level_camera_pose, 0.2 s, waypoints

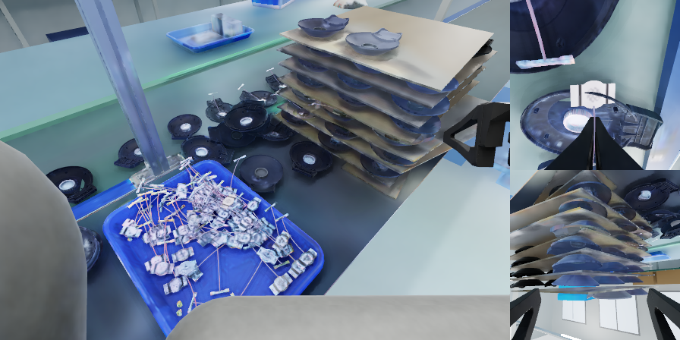R 302 204 261, -5 63 77, -100 -4 -3, 89. L -614 434 228, -24 96 -15, 53 0 -84, 1. Base. Camera 466, 0 72 70, 100 0 0
R575551315495563577400496497089 L346609307476596485553500416001 B500500500

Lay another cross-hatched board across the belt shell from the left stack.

L346608306476596485553500415000
